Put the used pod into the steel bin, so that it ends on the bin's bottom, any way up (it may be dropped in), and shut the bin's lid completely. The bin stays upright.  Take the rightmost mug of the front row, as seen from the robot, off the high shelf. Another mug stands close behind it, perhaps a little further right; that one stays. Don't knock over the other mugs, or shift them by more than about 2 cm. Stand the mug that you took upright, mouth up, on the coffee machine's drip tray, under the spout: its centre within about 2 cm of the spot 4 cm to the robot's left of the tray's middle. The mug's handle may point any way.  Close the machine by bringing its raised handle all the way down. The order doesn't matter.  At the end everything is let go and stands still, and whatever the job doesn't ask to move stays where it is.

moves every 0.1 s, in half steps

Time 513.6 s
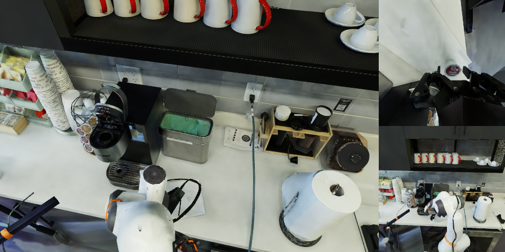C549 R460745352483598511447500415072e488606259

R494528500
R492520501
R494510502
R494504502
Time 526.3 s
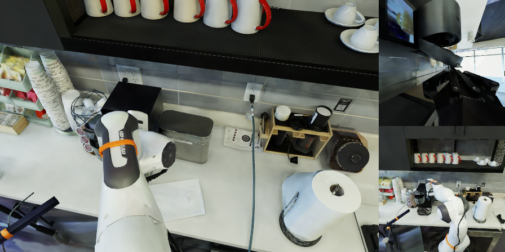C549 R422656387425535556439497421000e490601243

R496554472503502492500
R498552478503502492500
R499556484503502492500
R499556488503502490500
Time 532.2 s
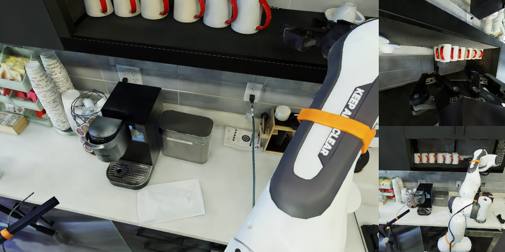C549 R561561385467520592406499467080e509603247

R509502513
R505502512
R501500508
hold
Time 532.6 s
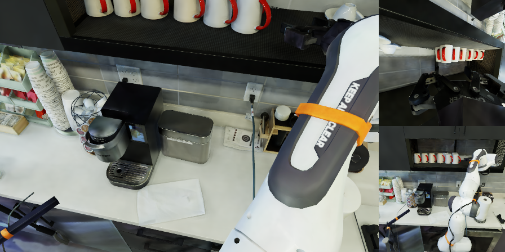C549 R562561387468522592406500467080e510604249

hold
R498498496
R498498494
R498500496
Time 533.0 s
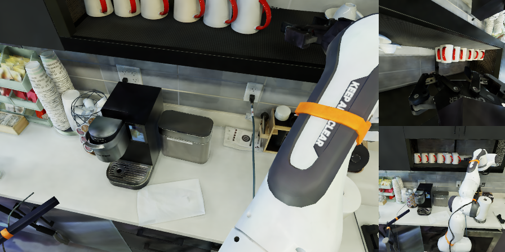C549 R562561387468522592406500467080e510604250

R496500496
R496500498
R496500498
R496500496
R498500496
R498500496
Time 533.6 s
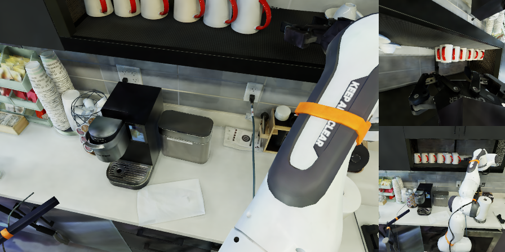C549 R562561387468521592406500467080e510604250

hold
R500504498
R500504498
hold
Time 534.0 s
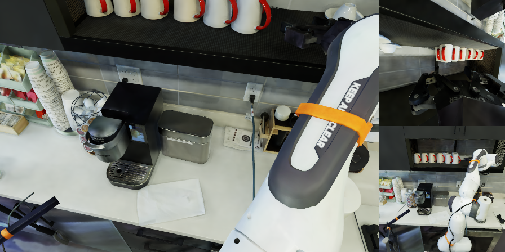C549 R562561387468521592406499467080e510604249

hold
hold
hold
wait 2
R496504526502502498500
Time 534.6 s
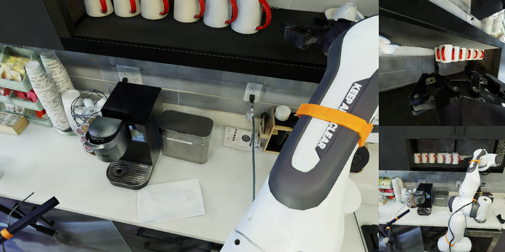C549 R562561386467521592406499467080e510603249

R490508551
R486514583504504498500
R486518611504508498500
R486516627504510498500
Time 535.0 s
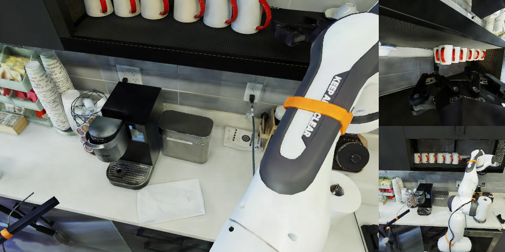C549 R558564395467520592406498467080e510605253

R486514631504510496500
R487508623504508496500
R488504611502506498500
R488502603502506498500
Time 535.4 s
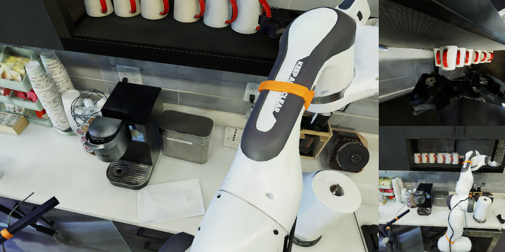C549 R555567408468520593405499468080e511609263

R489500597502506498500
R494500584502506498500
R495498572
R500496556
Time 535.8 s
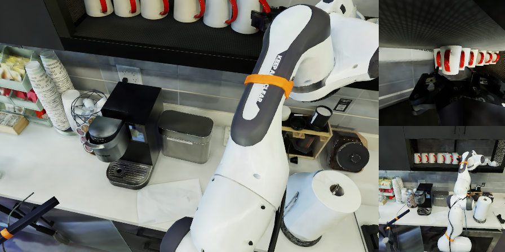C549 R553569418469520593405499468080e513615273

R501494546
R501492534
R502492526
R502492520502504500460
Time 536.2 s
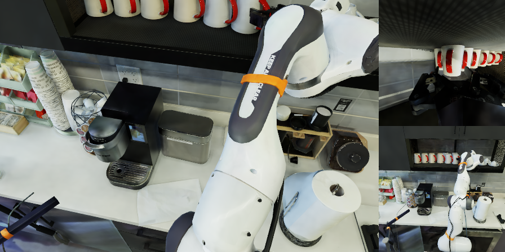C549 R552569422470520593405500469079e515619277

R501494516502502500460
R501494516502502500460
R501496516502502500460
R499496514502502500460
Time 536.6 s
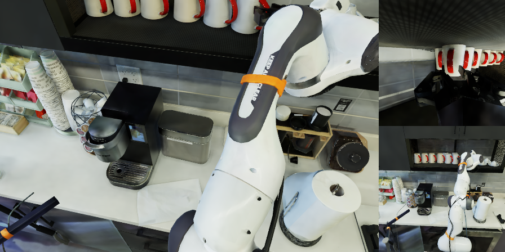C549 R553569423470520593405499470050e516620278

R497494510502502500460
R498492504502502500460
R498492500502500498469
R498494498502500500477
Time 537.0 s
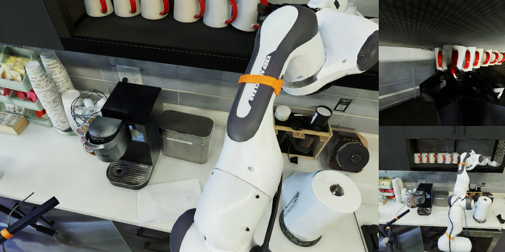C549 R553568425471519594405500470019e517621280

R500498498500500500482
R500498496500500500482
R500498496500500500482
R500498496
R500498496
R500498496
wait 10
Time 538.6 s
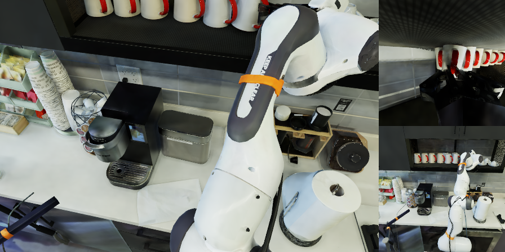C549 R553568424471519594404500471018e517621279

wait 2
R496500502
R496500502
R498492494
R503484488
R515474465
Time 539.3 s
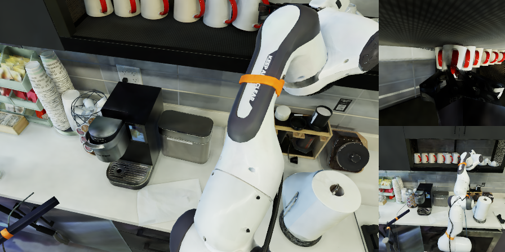C549 R553567423471519594404500471018e516620278

R526466444
R536466420
R541468403
R527480380
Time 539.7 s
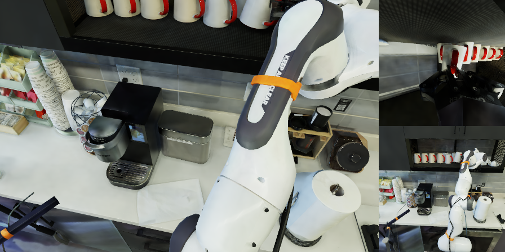C549 R558561414472518594404499472018e516616272

R508490362498494498490
R483504346496490498490
R460512337496488498490
R446520332496486500490
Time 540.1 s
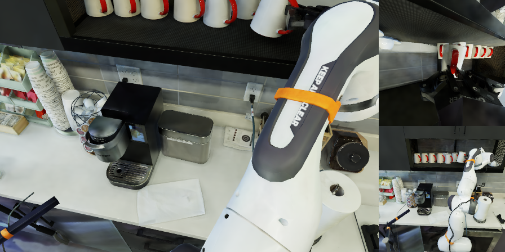C549 R561558394472518594404500472018e510606254

R440522331498486500490
R436524331498486500490
R436522333498488498490
R427540344496490506490
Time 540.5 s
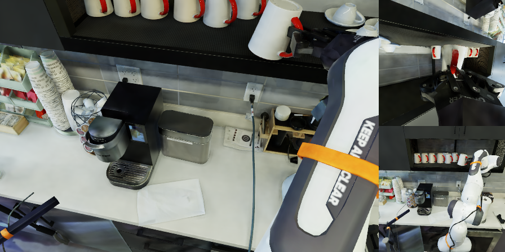C549 R556559370468518593405498467018e505600230

R421556356491490513490
R413592397484492529490
R411618435477496542490
R412636469472498552490
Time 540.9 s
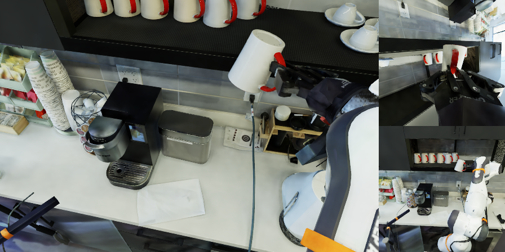C549 R544571355459519589409481462018e501602210

R416640492470502556490
R422634502472506558490
R426624502471506562490
R428618501471508564490
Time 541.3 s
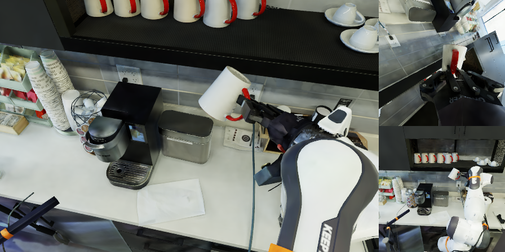C549 R533592356453521586418455466018e498604202

R430614497469508564490
R428610497467510564490
R428606497465510564490
R426604496461510563490
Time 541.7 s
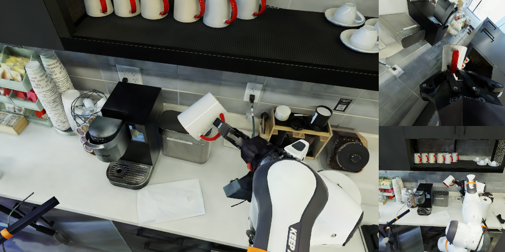C549 R519616356447521582439423480018e496605197

R426602498459510565490
R426600500459510565490
R424598502457510565490
R424598502457508565490
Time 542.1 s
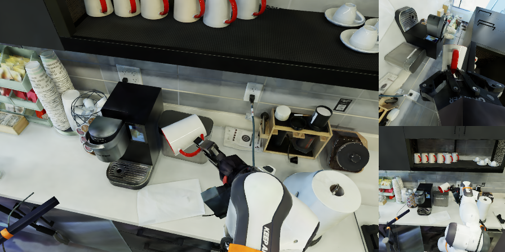C549 R506636355442522579466406501018e495606196

R423596504457508567490
R425596506455508567490
R427598513455508567490
R429600517453510565490
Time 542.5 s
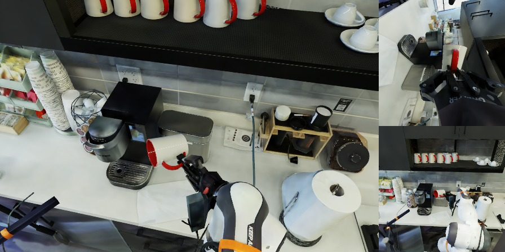C549 R493655353437519575498403523018e497605198

R428602523451510565490
R430604525451510565490
R432604529449510564490
R435604531449512564490
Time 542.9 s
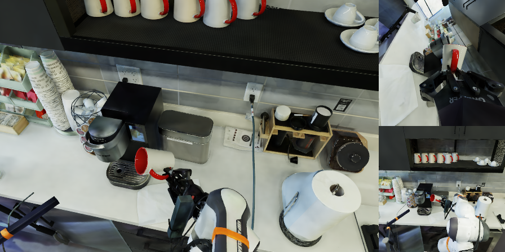C549 R482672353434518573525413543018e499603205

R435604535449510564490
R435602537449510564490
R435602539449510564490
R435604543449512564490
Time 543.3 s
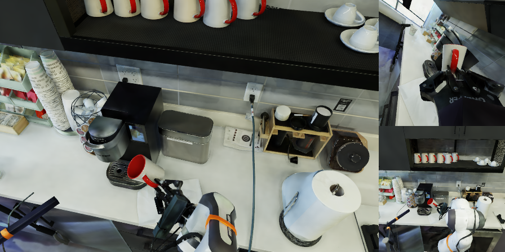C549 R470693353433518572553443563018e500600222

R432606545449512564490
R432608547449512564490
R432612547449512564490
R444594550458510557490
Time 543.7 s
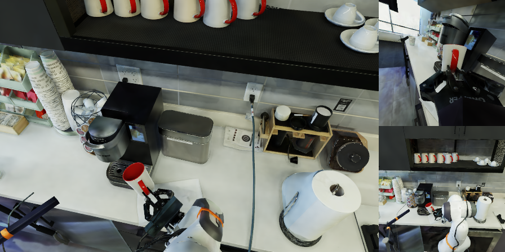C549 R460711354433517572569479569018e498600240

R452576553464508549490
R470542550479506535490
R484512547490504523490
R493490544497502516490
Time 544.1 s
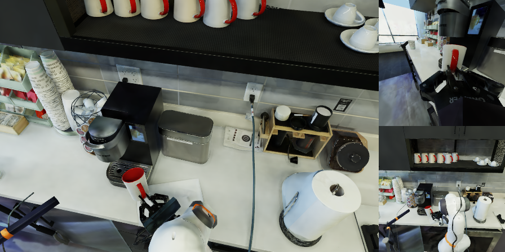C549 R456721355432518572572496569018e495603254

R497478540501502512490
R497472536501502510490
R498474532501502510490
R498480528501500508490
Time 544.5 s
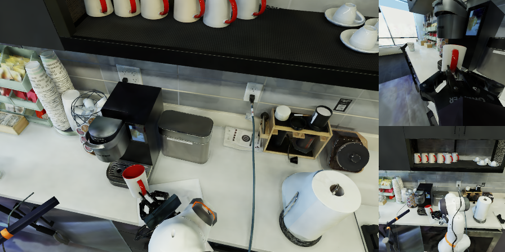C549 R455719358432516572573499569018e495604255

R497488518
R499498508
R502504502
R502506498
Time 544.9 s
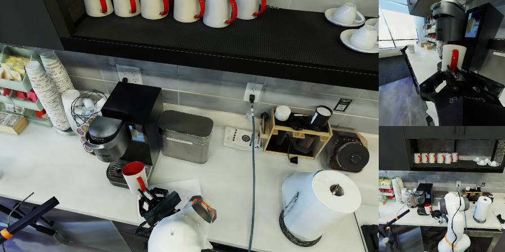C549 R455718360432514572573500569018e495604256

R504502498
hold
hold
hold
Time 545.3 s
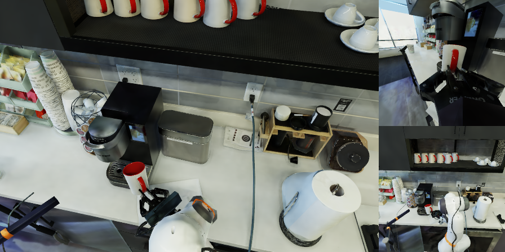C549 R455719360432514572573501568018e495604256

hold
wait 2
R479502514502500498490
R457506533504500494490
R432514557509500493490
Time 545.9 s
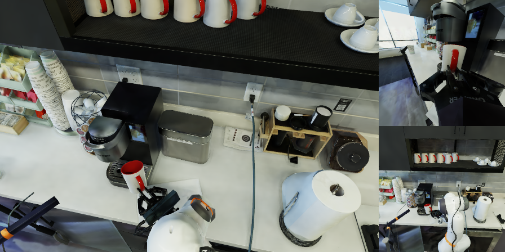C549 R454718361432513572573500569018e494604256

R412526578509500489490
R401538587507498484490
R399546593505498482490
R409548589505500484490
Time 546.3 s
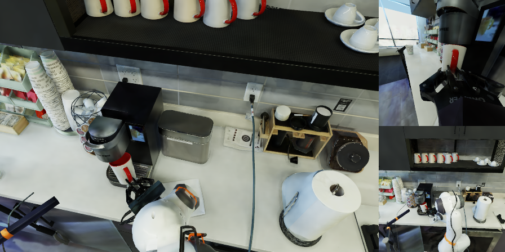C549 R439718373431511571571494570018e489608265

R419546586503502486490
R434544577501502488490
R443540570499504490490
R458542557499504492490
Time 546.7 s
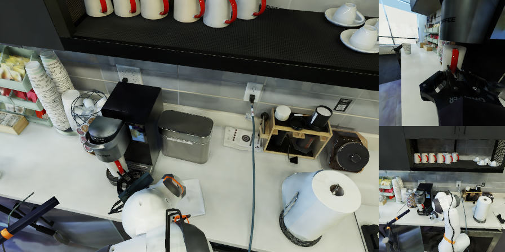C549 R429721383431511571571492570018e484613273

R467544544499504492490
R484550525499504492490
R497554512499504490490
R506554504499504492490
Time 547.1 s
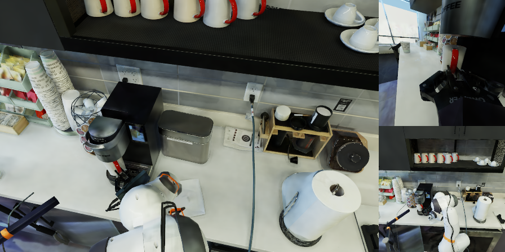C549 R426725385430512571570492571018e483617277

R510550503501504492490
R512546501500504494490
R514552497500504494490
R516556495499504492490
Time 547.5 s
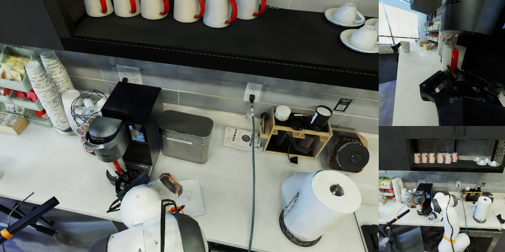C549 R426727386430511571570491571018e482618278

R517560493499504492490
R517558493497504492490
R515556493497504490490
R515556493495504490490
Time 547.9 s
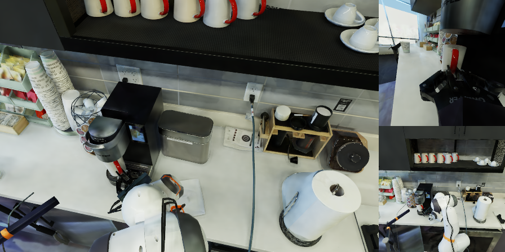C549 R426727386430509571570491571018e483619279

R513554493495504490490
R513554493495504490527
R513552493495504490527
R511550493495504490527
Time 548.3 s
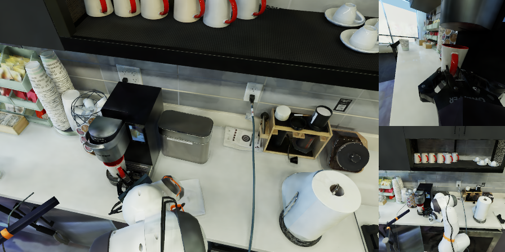C549 R428732385431512572571490570031e482619281

R504530496496502494519
R498506500498502496510
R494490504
R494486504
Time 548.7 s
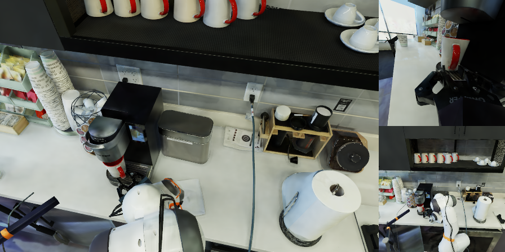C549 R428736385432515572572490569046e481621282

R496486502
R500488498
R504490498
R504494496
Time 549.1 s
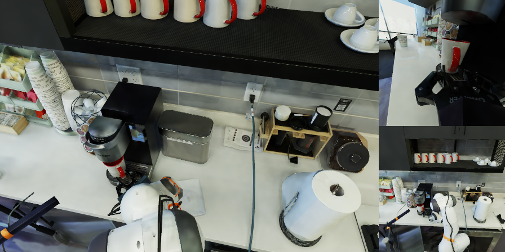C549 R428734386432515572571489569046e481621281

R502496494
R502500494
R511496483500500502506
R520490473500500502506
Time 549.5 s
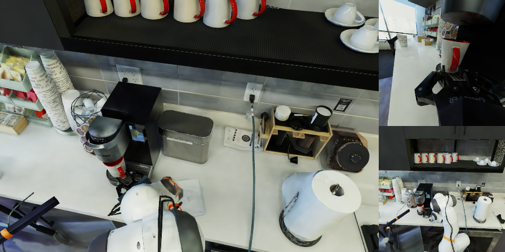C549 R428734385433515572572489569049e482620281

R533480460500500502514
R544468449502498502509
R551456438502498504518
R556446426504496504511
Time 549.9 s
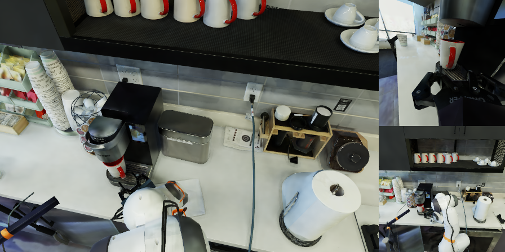C549 R434732379434517574573489568067e484616276

R554440418504494504520
R555436412504494504511
R544440421504494504516
R535446430504494506507
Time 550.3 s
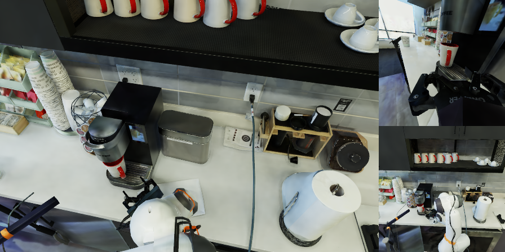C549 R443726369435517574573488567086e488609267

R520458451504492506505
R508472469504492506500
R499482482504492506500
R495488490502492506500
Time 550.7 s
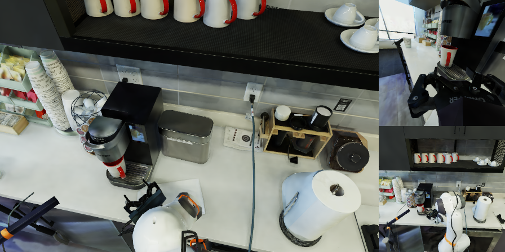C549 R445723365435517574573488567088e490606261

R494490494502492506500
R494490496502492506500
R498492498502496506500
R500496500
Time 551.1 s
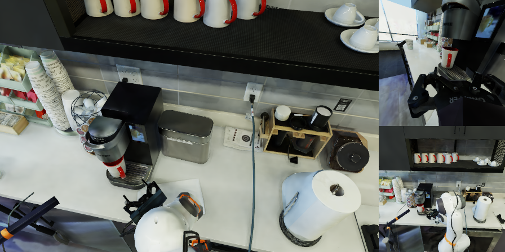C549 R445721364433514572572489569088e491606261

hold
hold
R496504500
R498504500
R498504500
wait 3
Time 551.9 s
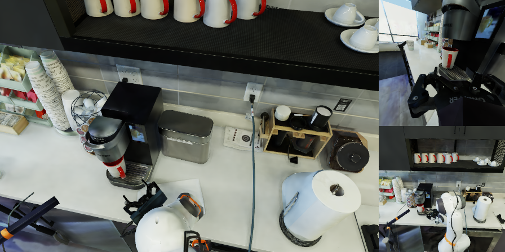C549 R444721364432514572572490569088e491606261

hold
hold
hold
hold
hold
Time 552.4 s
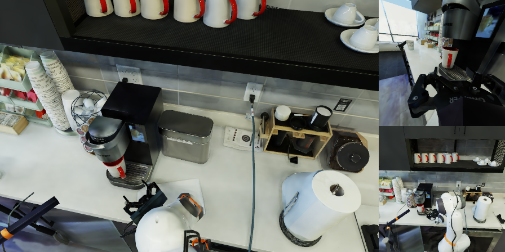C549 R444722364432514572572490569088e491607262

hold
hold
hold
hold
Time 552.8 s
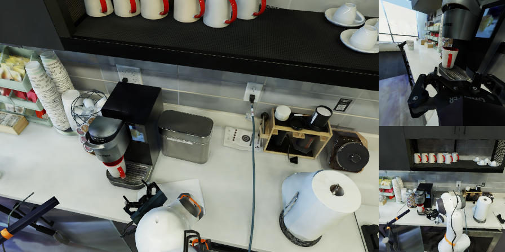C549 R444722364432514572572490569088e491607262

hold
hold
hold
hold
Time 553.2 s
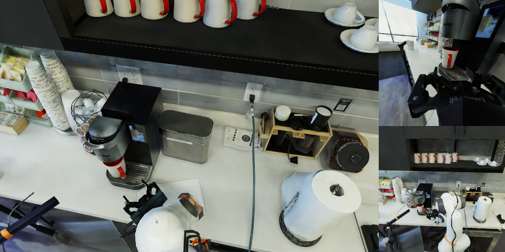C549 R444722364432514572572490569088e491607262

hold
hold
hold
hold
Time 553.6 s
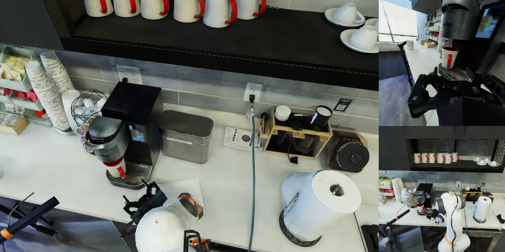C549 R444722364432514572572490569088e491607262

done
